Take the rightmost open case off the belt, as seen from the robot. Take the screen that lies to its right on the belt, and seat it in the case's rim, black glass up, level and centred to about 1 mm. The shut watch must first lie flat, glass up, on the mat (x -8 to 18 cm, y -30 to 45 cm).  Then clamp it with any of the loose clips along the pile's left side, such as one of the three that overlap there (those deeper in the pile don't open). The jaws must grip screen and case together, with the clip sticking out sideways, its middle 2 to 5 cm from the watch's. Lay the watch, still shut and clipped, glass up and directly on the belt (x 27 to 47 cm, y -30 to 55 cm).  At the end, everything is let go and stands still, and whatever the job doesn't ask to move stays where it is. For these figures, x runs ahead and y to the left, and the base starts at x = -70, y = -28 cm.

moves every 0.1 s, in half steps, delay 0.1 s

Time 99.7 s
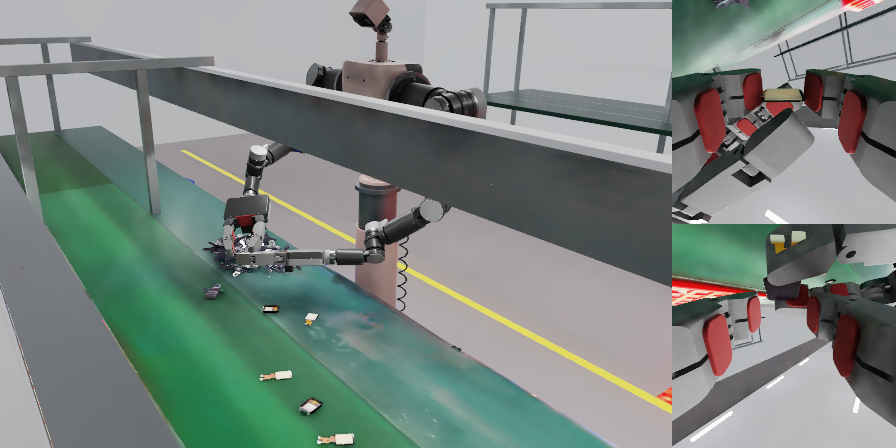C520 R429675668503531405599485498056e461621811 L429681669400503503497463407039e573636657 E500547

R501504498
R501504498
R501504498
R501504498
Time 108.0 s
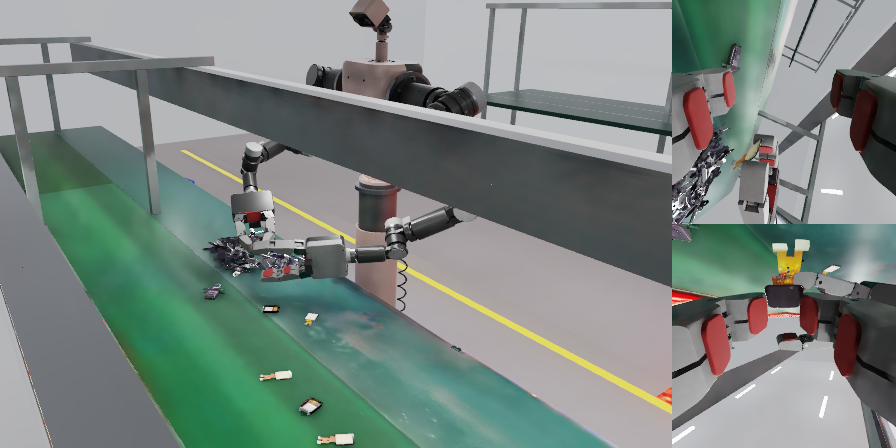C520 R439680691520535409598492518030e455625830 L445682661401511504489406468106e597635658 E500547

R519506524502494501500 L504502493483502498500
R518504525502494501500 L504502493483502498500
R518504525503492499500 L506502494482502500500
R517504523503492499500e502502508 L505502496482502500500
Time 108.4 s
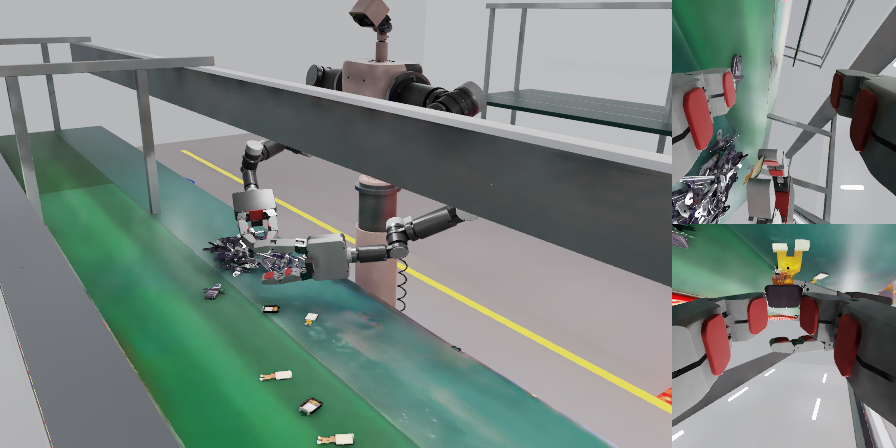C520 R443681696524537410597492523030e455625833 L446682660401512504488403481106e598635658 E500547

R517504523502494501500e506506510 L503502495482502500500
R517504523500494500500 L504502493482502500500
R520504522500492500500 L506502494483502498500
R516504525502494501500 L506502494483502498500
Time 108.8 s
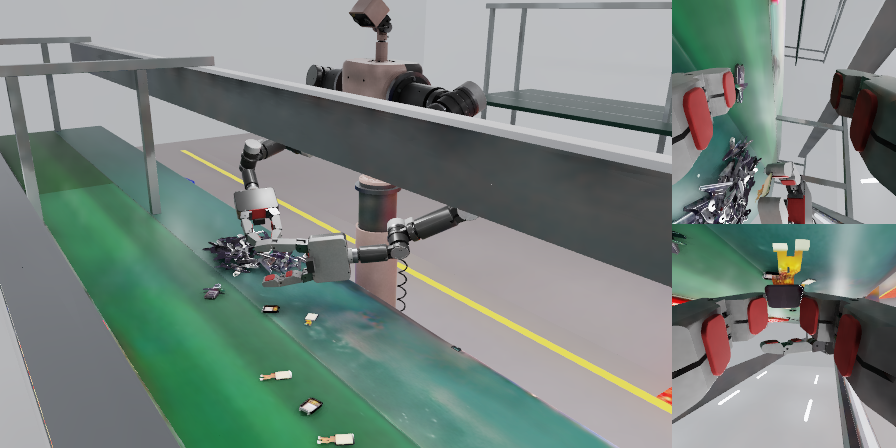C520 R445682701528538412596493527030e455625836 L447682659401513504486401495106e599635659 E500547

R517504523502494501500 L504502493484502501500
R519504524502494501500 L503504495484502501500
R519504524502494501500 L505504496482502500500
R519504524500492500500 L506502494483502498500
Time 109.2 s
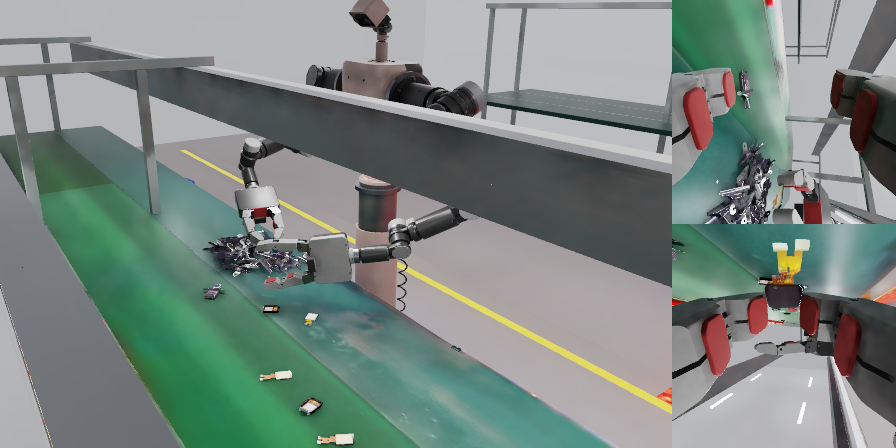C520 R447683706530540413595495531030e454625839 L448683657401514503486401509106e600635660 E500547

R519504524500492500500 L504502493483504498500
R517504523503494499500 L504502493482504500500
R519504524503494499500 L503504495480502499500
R519504524502494501500 L505504496482502500500
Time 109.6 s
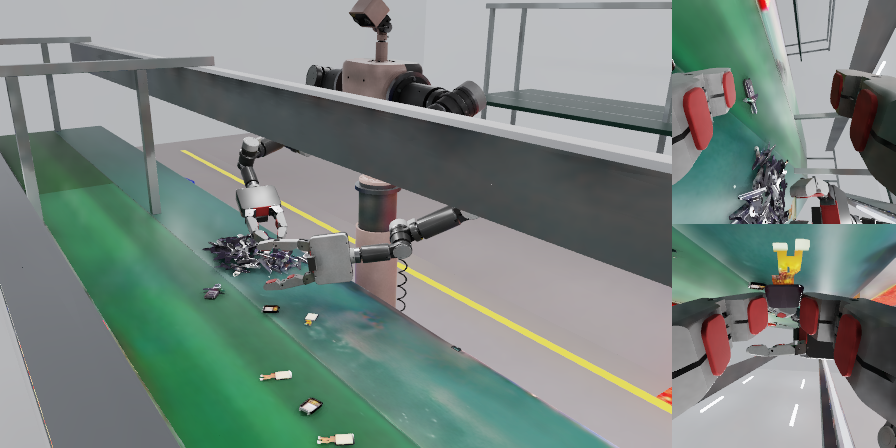C520 R450684711534541416593495536030e453624841 L449683656401516504486404523106e601634660 E500547

R519504524502494501500 L506504494485502499500
R518504526502492501500 L504504493483504498500
R519504524502492501500 L504504493482504500500
R519504524503494499500 L503504495482502500500
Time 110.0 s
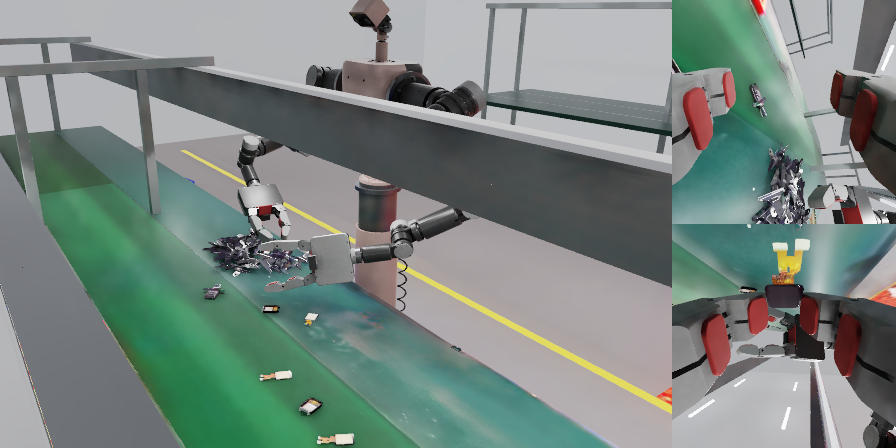C520 R452685717538543418591497540030e453624844 L450684655401517504486408536106e602634660 E500547

R521504525503494499500 L505504496482502500500
R519504524500494500500 L506502494482504500500
R519504524500494500500 L504506493483504498500
R519504524502494501500 L504504493483502498500
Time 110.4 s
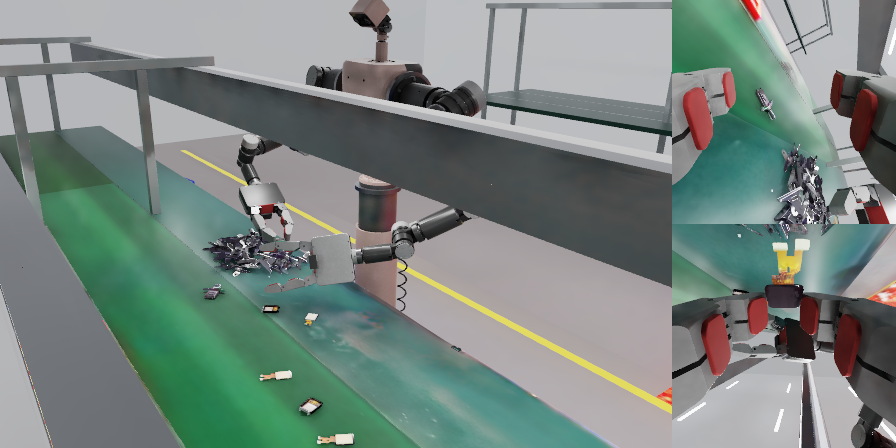C520 R455685722541544420590497544030e452624847 L450684654402518504486414549106e602634660 E500547

R519504524502492501500 L505504496482504500500
R521504525503492499500 L505506496482504500500
R519504524503494499500 L504506493480504499500
R518504521502494501500 L504504493482504500500
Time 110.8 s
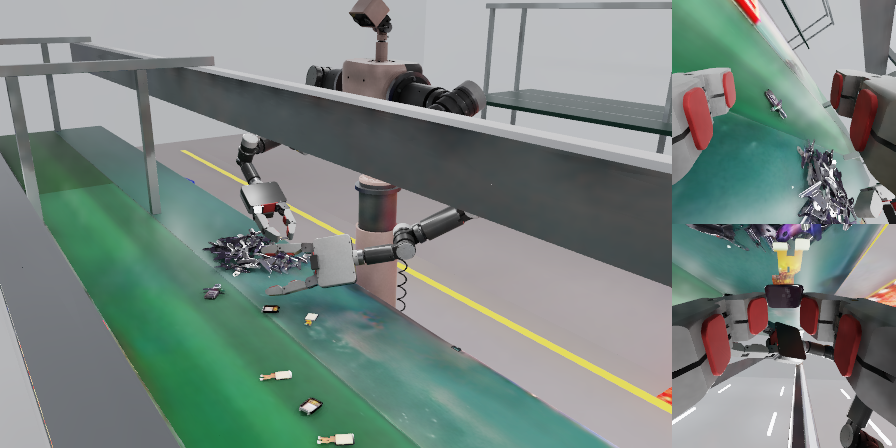C520 R457686727544546422588498548030e452623849 L451685653402519504487422561106e603634661 E500547

R518502521502494501500 L506506492476504499500
R518502521501494498500 L507508490467506498500
R515502510 L508510489467508498500
R511500501 L508512489467508498500
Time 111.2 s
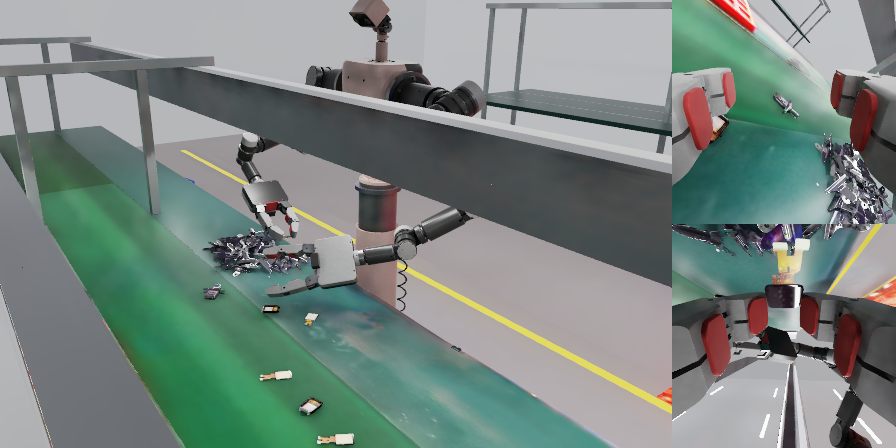C520 R460687731547546425586498551030e452622850 L453687651402521504490437577106e604634661 E500547

R509500500 L508512489465508497500
R509500500 L508512489465508497500
R509500500 L508514489467508498500
R509500500 L507514488467508498500
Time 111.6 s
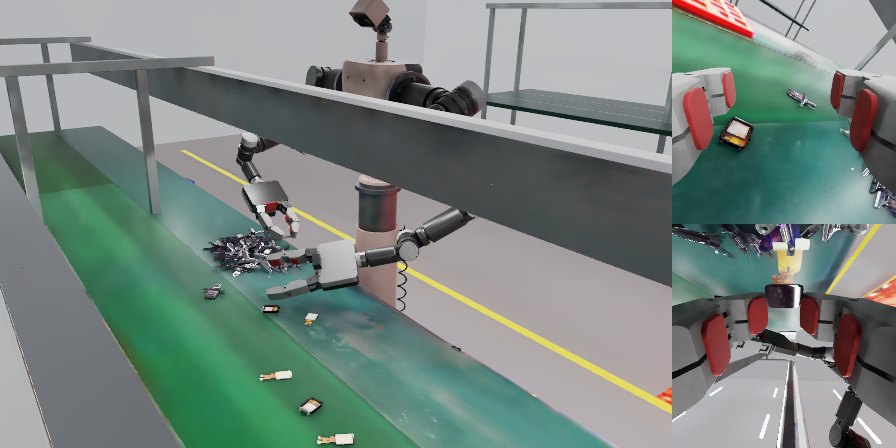C520 R460687731547546424586498552030e452622850 L455690649403524504494460592106e604633660 E500547

R506500501 L508514489465508497500
L508514489464510499500
L507516488467510498500
L507518488470508497500
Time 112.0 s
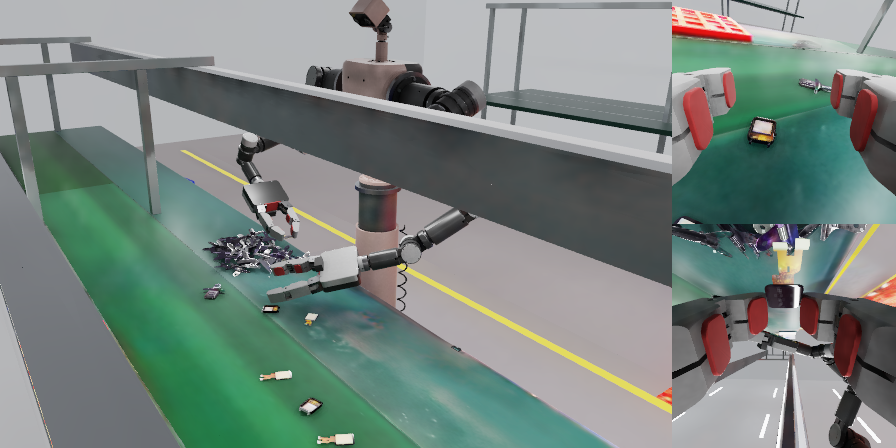C520 R460687731547546425586497552030e451622851 L456693646404526505501486599106e604633660 E500547

L505510491480504499500
L505508496487504500500
L505508496484506500500
L502514496491502500500
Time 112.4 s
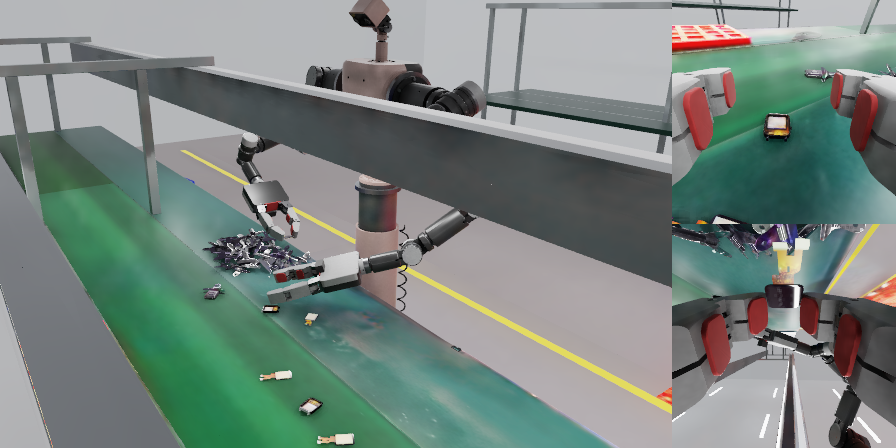C520 R460687731547546425586497552030e451622851 L457695645404527505505501600106e603633659 E500547

L501514498
L500512500
L498510499
L500510500
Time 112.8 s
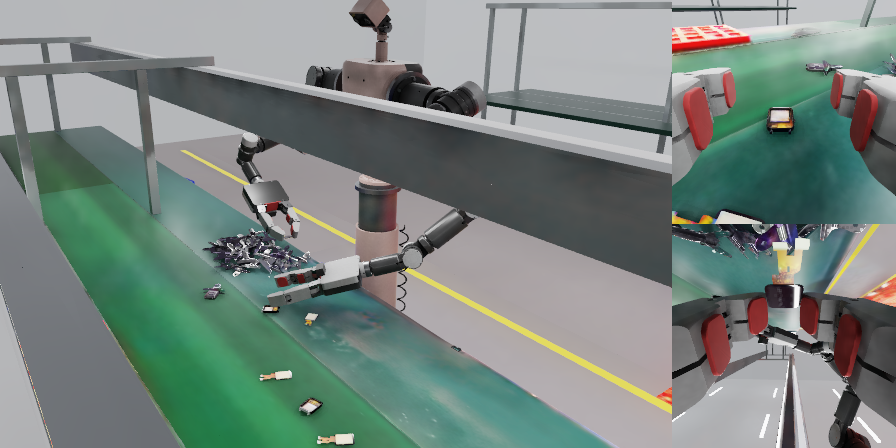C520 R460687731547546425586497552030e451622851 L458698644404527504505502600106e602634660 E500547

L500510500
L500508500
L500506500
L500506500
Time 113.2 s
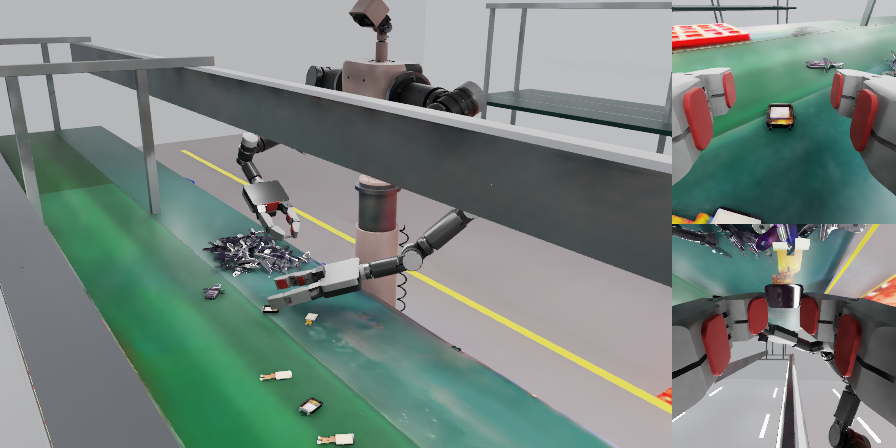C520 R460687731547546425586497552030e451622851 L458699645404527504505502600106e601634660 E500547

L500506500
L498506499
L498506499
L500504500
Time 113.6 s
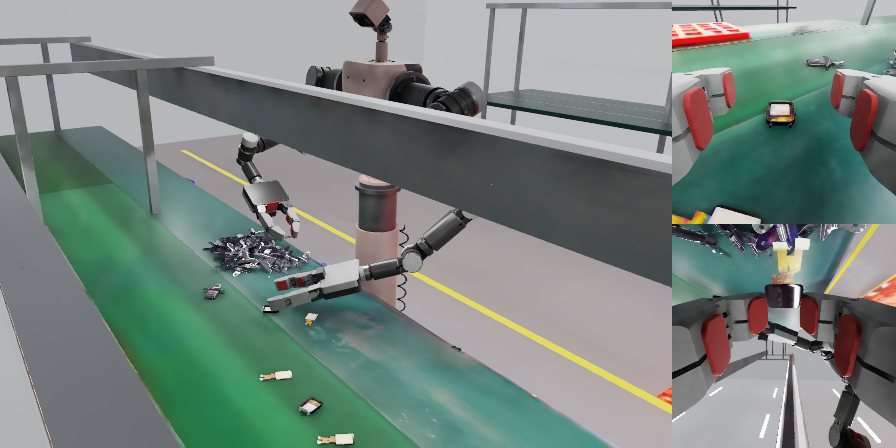C520 R460687731547546425586497552030e451622851 L457700644404527504505502600106e600634659 E500547

L500504500
L500506500
L500506500
L500504500
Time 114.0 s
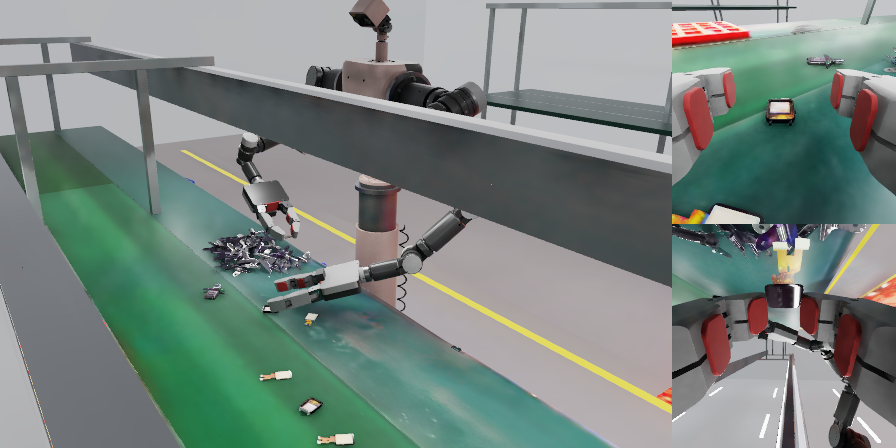C520 R460687731547546425586497552030e451622851 L458701645404527504505502600106e599634659 E500547

L500504500
L500506500
L500506500
L500506500
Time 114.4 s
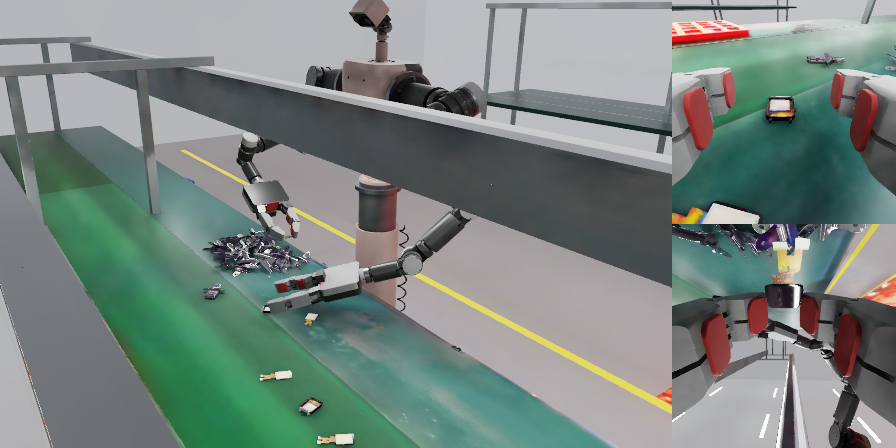C520 R460687731547546425586497552030e451622851 L458702645404527504505502600106e598635659 E500547

hold
hold
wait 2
L498502499
L496502498
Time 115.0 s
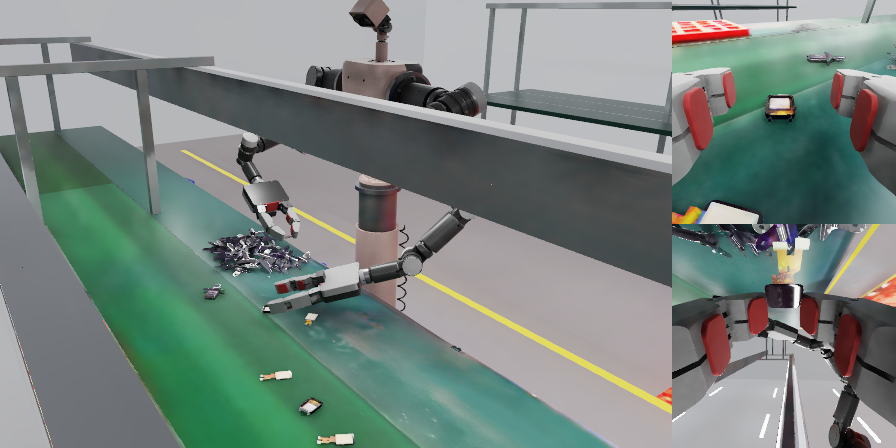C520 R460687731547546425586497552030e451622851 L457703644404527504505502600106e598635659 E500547

L496502498
L496504500
L496504500
L496504500
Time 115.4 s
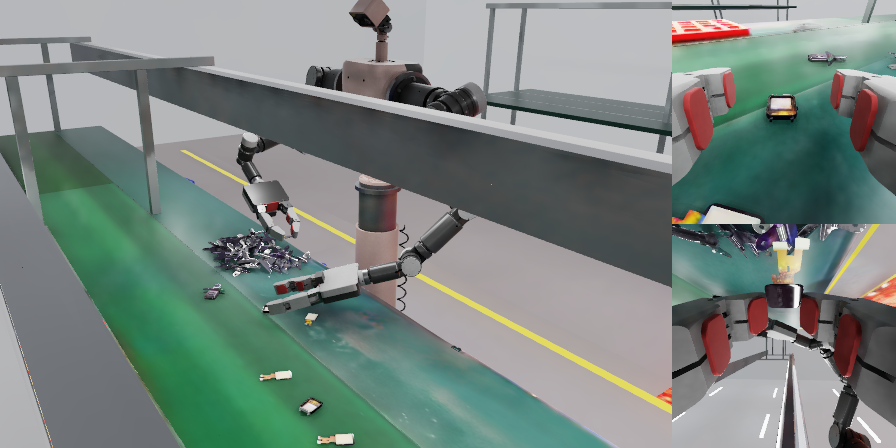C520 R460687731547546425586497552030e451622851 L457703644404527504505502600106e597635659 E500547

L496504500
L496504498
L496504498
L496502500
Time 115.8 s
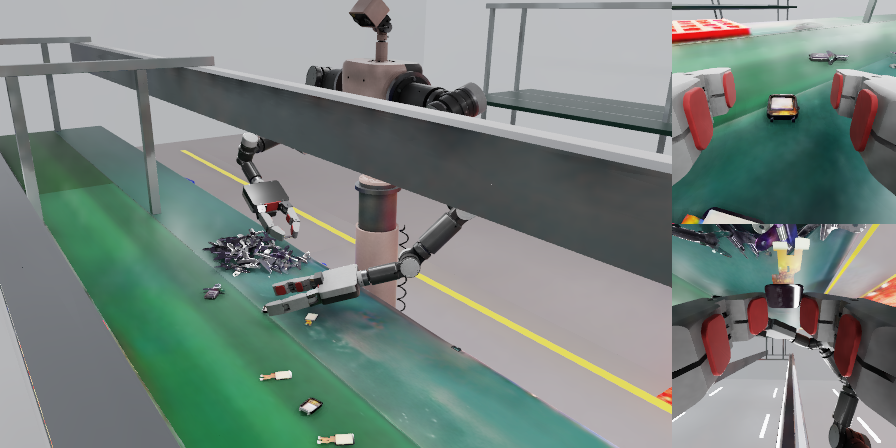C520 R460687731547546425586497552030e451622851 L456704644404527504505502600106e596635659 E500547

L496502500500498500500
L497504501
L497506501
L496506498
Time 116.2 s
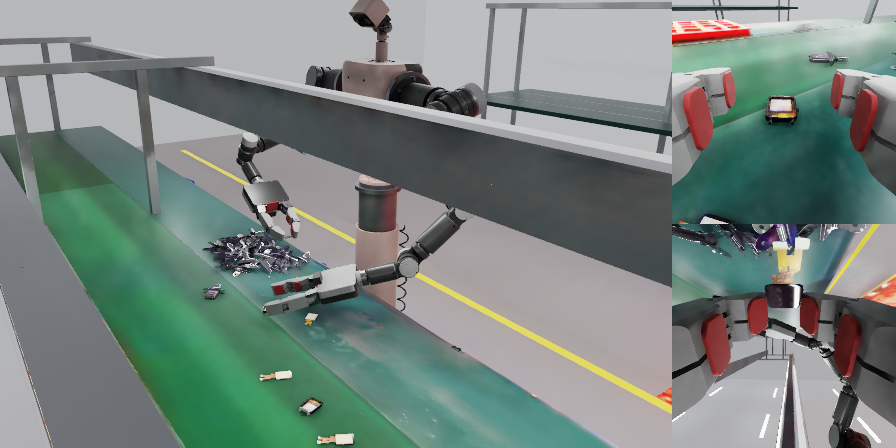C520 R460687731547546425586497552030e451622851 L455705644404527504504502600106e595635660 E500547

L496504498
L496504500
L497504501
L498504499
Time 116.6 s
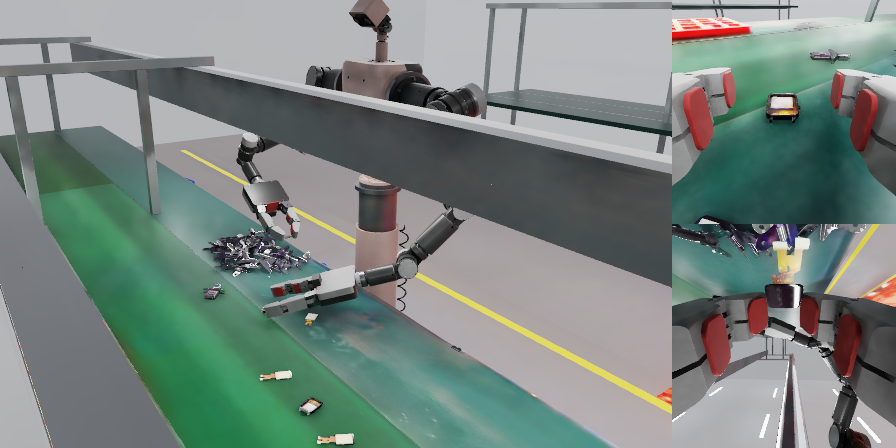C520 R460687731547546425586497552030e451622851 L454705644404527504504502600106e593635659 E500547

L498506499
L498506499
L498504499
L500506500
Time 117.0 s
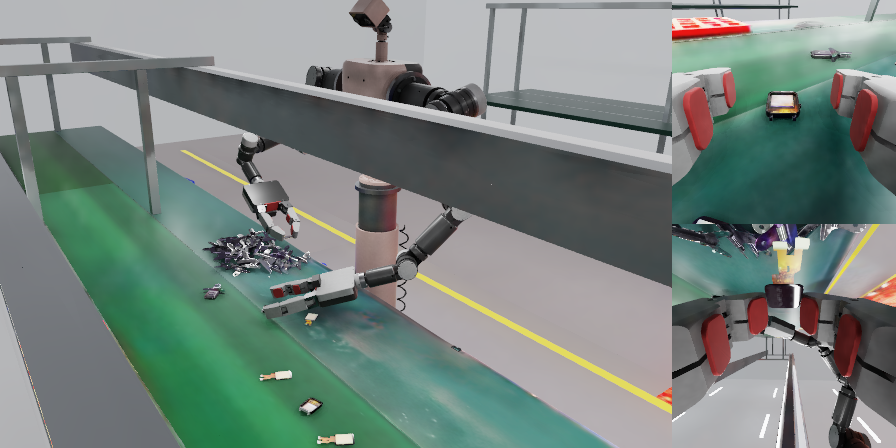C520 R460687731547546425586497552030e451622851 L454706644404527504504502600106e592635659 E500547

L499506502
L497506501
L498504499
L500504500
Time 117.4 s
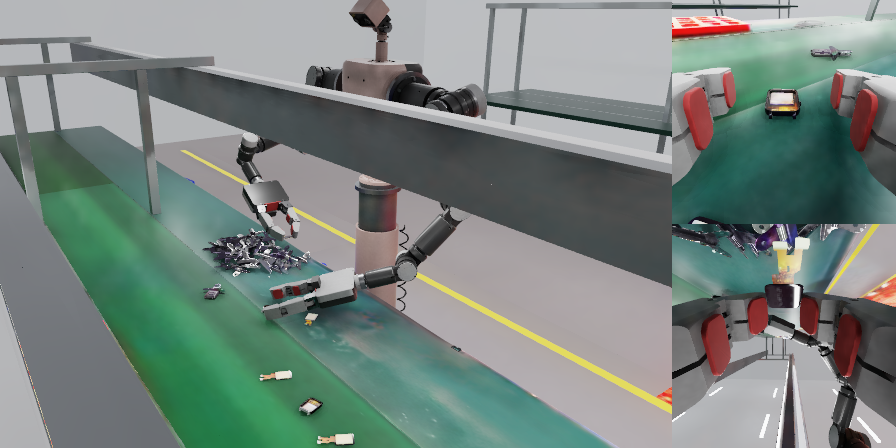C520 R460687731547546425586497552030e451622851 L454707644404527504504502600106e591635659 E500547

L502506501
L501506498
L501506498
L502504501
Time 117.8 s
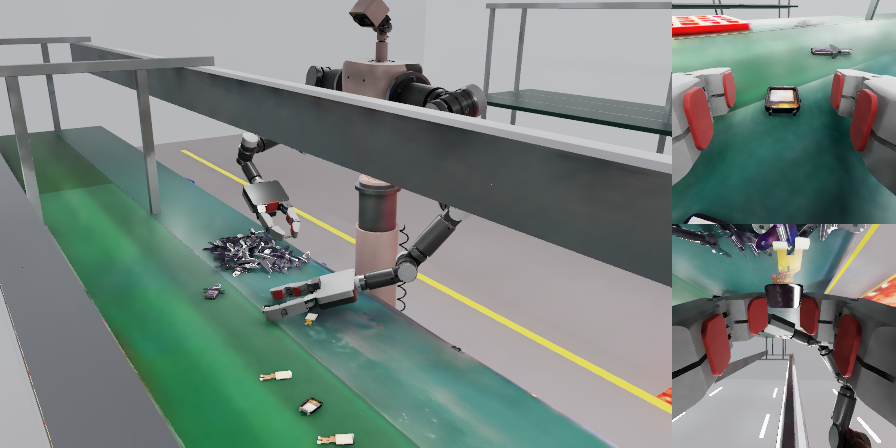C520 R460687731547546425586497552030e451622851 L454708644404527504504502600106e590636659 E500547

L502504501
L503506499
L503504499
L503504499
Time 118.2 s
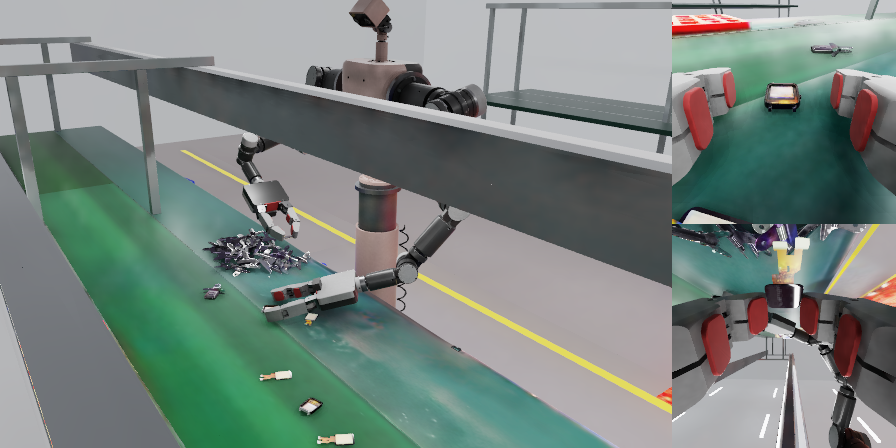C520 R460687731547546425586497552030e451622851 L455709644404527504504502600106e590636659 E500547

L503504499
L503506499
L503504499
L503506499
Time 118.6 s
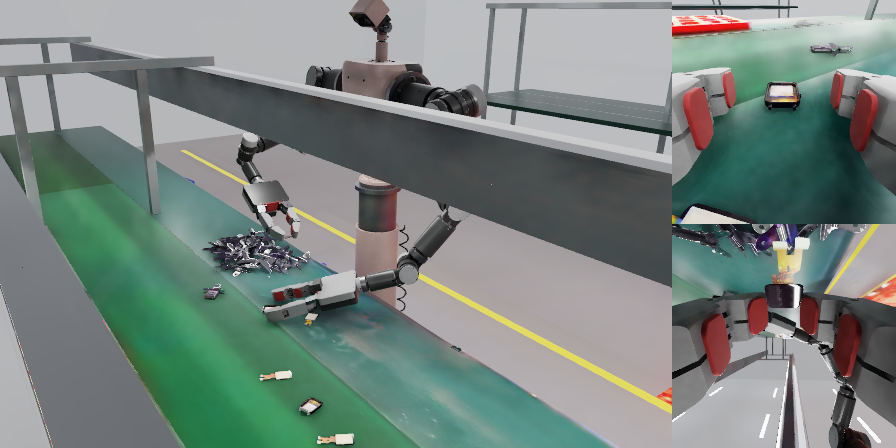C520 R460687731547546425586497552030e451622851 L455709644404527504504502600106e590636658 E500547

L503506499
L502504501
L500500500
hold
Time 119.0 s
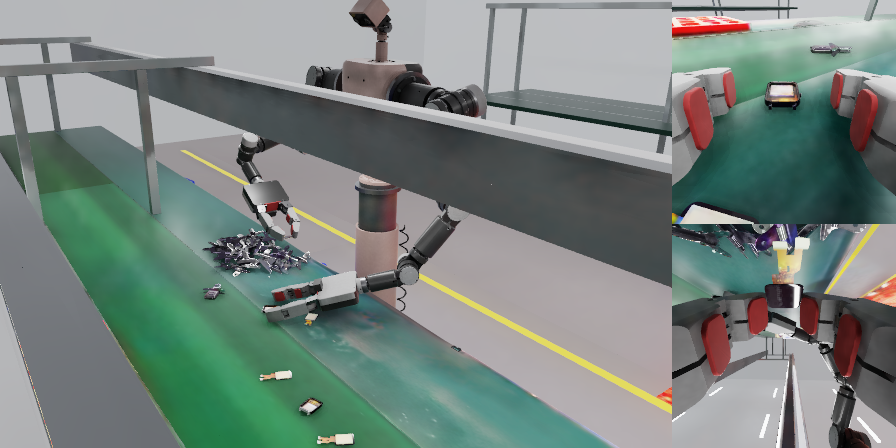C520 R460687731547546425586497552030e451622851 L455709644404527504504503600106e589636658 E500547

hold
hold
L500502500500500500460
L500500500500500500460
L500500500500500500469
